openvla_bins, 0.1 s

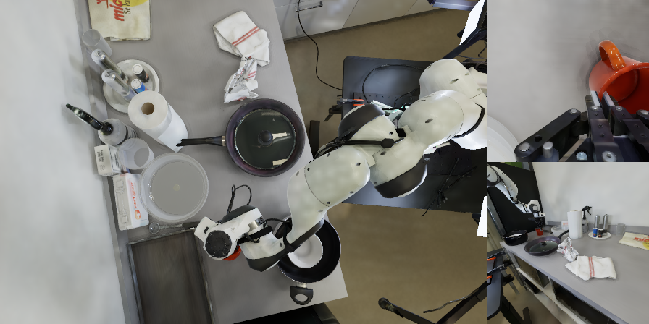R -62 271 1080, 1 18 98, 25 95 -18, 7. Camera 1185, 0 -13 -99

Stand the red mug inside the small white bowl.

129 126 110 128 128 128 1
